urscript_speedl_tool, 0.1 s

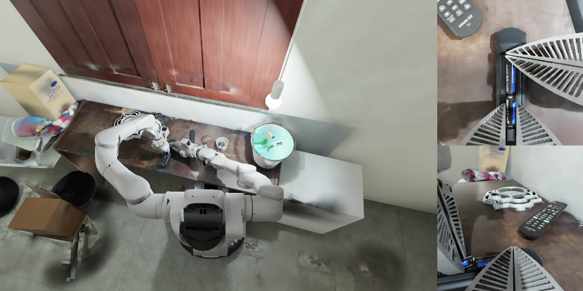R -301 1365 765, -80 38 46, 50 0 87, 0. L -334 1365 691, 1 100 4, 95 0 -31, 12. Camera 1403, 1 87 49, 100 -1 0

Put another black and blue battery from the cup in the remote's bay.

speedl(in_tool([0.000, 0.000, 0.000, 0.00, 0.00, 0.00]), a=5) # right
rq_move(255) # right
speedl(in_tool([-0.004, -0.003, 0.000, 0.00, 0.00, 0.00]), a=5) # left
rq_move(255) # left
